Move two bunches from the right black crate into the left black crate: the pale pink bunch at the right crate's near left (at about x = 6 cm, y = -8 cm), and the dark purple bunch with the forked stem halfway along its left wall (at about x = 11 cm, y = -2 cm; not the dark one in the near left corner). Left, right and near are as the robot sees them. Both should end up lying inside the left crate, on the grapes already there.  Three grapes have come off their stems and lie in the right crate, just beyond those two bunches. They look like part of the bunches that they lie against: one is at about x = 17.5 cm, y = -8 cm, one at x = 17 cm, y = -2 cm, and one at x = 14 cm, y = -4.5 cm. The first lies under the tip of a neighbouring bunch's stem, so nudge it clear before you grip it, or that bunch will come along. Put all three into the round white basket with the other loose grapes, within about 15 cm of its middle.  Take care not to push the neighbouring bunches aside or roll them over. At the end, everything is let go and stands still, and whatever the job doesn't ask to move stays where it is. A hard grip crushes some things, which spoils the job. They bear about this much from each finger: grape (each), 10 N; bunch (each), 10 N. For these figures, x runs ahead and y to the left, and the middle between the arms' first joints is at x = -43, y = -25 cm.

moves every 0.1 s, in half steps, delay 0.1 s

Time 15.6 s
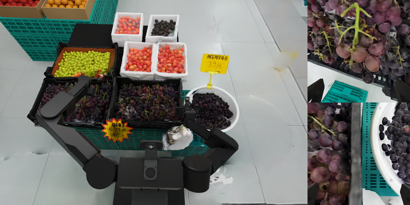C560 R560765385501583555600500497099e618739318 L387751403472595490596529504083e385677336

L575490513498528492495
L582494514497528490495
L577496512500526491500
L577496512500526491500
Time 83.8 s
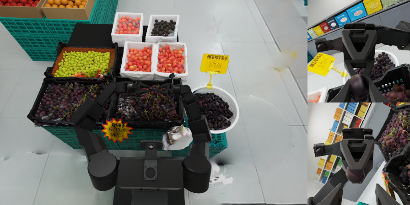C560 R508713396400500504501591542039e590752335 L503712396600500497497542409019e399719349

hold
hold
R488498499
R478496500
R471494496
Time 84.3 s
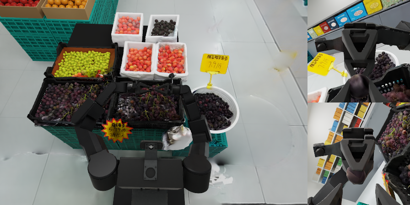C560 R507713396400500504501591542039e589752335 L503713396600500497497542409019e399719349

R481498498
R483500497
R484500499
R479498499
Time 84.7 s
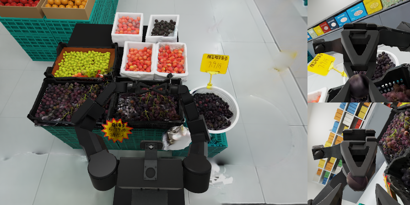C560 R504713396400499504501591542039e587753336 L503713396600500497497542409019e399719349

R479498499e479504508
R479498499e479504508
R483494497
R496498502500498500495
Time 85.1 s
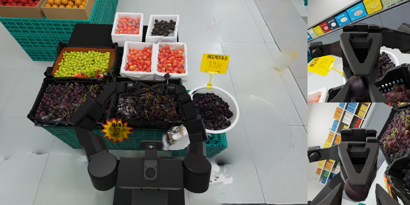C560 R500713396400500503501591542039e584753337 L503713396600500497497542409019e399719349

R501500502500500500495
R500500504500500500495
R501500502
hold
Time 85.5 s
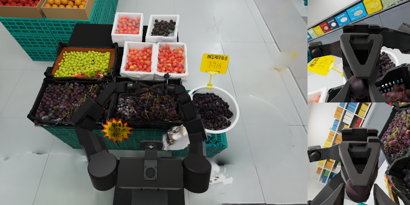C560 R500713396400500503501591542034e584753337 L503713396600500497497542409019e399719349

hold
R501500502498500501495
R501498502500500500495
R499500503500500500495
R501500502498500501495
R501502502498500501495
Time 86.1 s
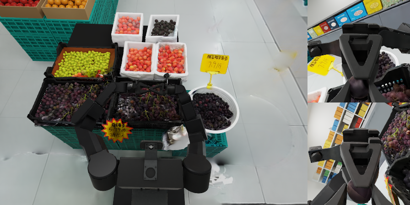C560 R500712396400500503501591542027e584753338 L503713396600500497497542409019e399719349

R500502500500500500495
R500502500500500500495
R500502500500500500495
R500502500500500500495
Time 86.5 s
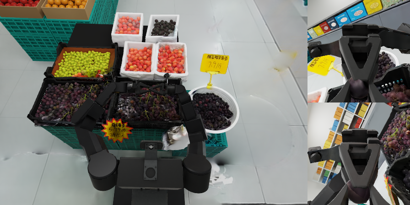C560 R500713396400500503501591542023e584753338 L503713396600500497497542409019e399719349

R500500500500500500508
hold
hold
hold
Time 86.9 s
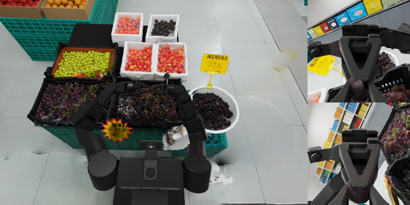C560 R500713396400500503501591542023e584753338 L503713396600500497497542409019e399719349

L500502500500500500522
L500502500500500500522
L500502500500500500514
hold
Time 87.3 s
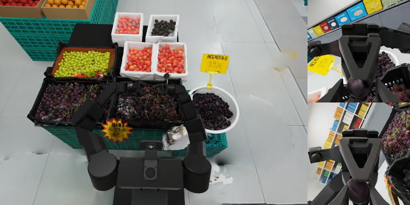C560 R500713396400500503501591542023e584753338 L503713396600501497497542409038e399719349

hold
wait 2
R523502498 L480498501
R546502498 L458500500
R571510504500506491500 L450500506
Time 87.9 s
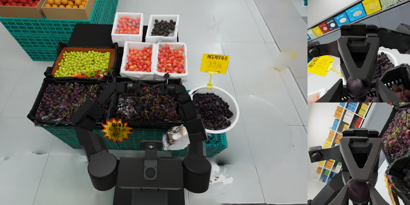C560 R502712395400499501500590543023e586752337 L501713395600500495495542409039e398719348

R582524510499512480500 L446498512
R579528507500514478500 L458498509
R574524502503512479500 L461498506
R573524500502512477500 L457498507
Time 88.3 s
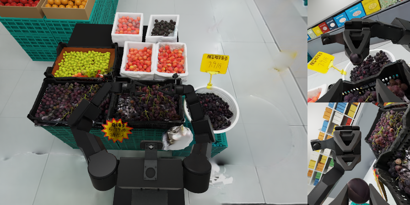C560 R515716397401511508513590541023e595750333 L495713396600500496496542409039e394718346

R575528504502514477500 L455498508
R577528503502512477500e569462467 L469498508
R574530502501512475500e569458467 L484498508
R576532501500510473500 L493498503
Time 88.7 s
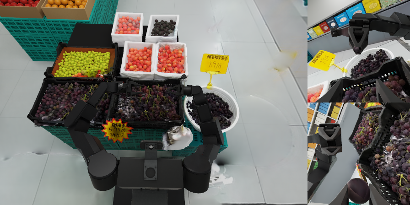C560 R530722399405525517530587540023e606745328 L489713396600501497497542409039e392717344

R570522502502510477500 L493498503
R570524507501512475500 L493498503
R573528505501512475500e550454470 L493498503
R573530505501512475500e550452470 L493498503
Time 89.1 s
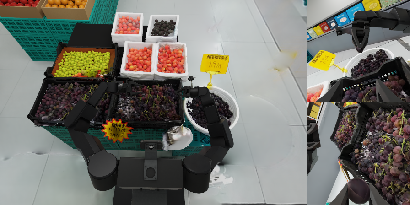C560 R544728399412542524548579538023e616738321 L489713396600500497497542409039e392717343

R577534508499512474500 L495500503
R572534508500512476500 L496500502
R570536507500512476500
R573540505500514476500
